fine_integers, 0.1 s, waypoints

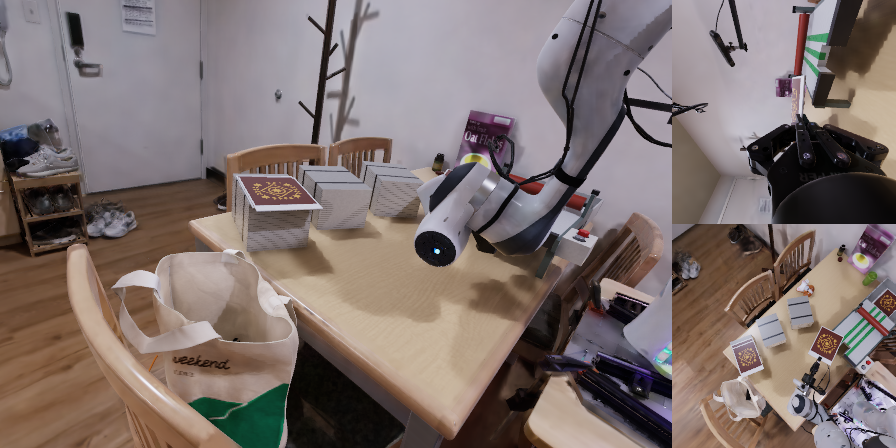R 456 -15 188, 29 -96 3, -3 -4 -100, 4. Camera 152 821 439, 58 -70 -42, -71 -68 15
45616,-1492,18845,-3498,20438,-21089,380

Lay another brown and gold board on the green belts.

42316,-6953,19070,-2600,21037,-21098,5
